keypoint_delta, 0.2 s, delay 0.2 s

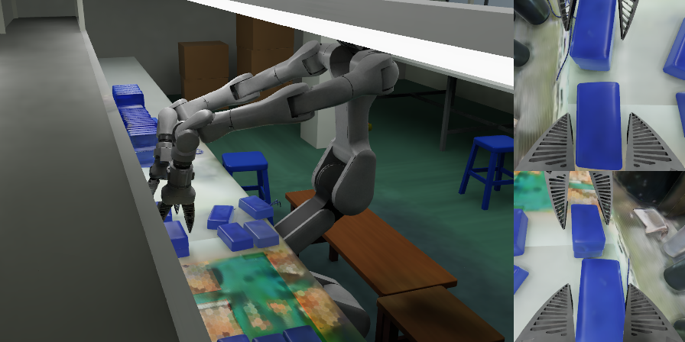R -328 791 1778, -1 80 -60, -98 -14 -16, 95. L -267 789 1622, -18 97 16, 94 12 32, 96. Camera 854, 0 34 94, 100 0 0

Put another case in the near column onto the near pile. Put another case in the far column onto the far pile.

R545473505500506505489509515 L538475508502500504495497498
